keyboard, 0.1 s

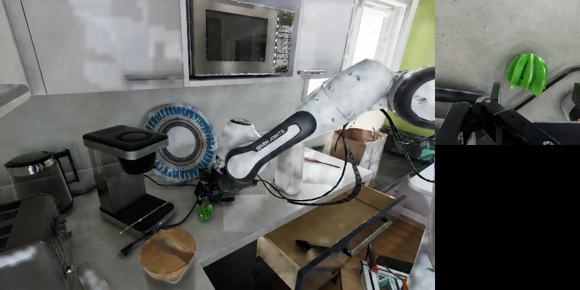R -31 488 671, -31 94 11, -81 -20 -54, 81. Camera 568, 0 36 93, 100 0 0

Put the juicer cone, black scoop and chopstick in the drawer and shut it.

> a2 f5 w1 e1 l1
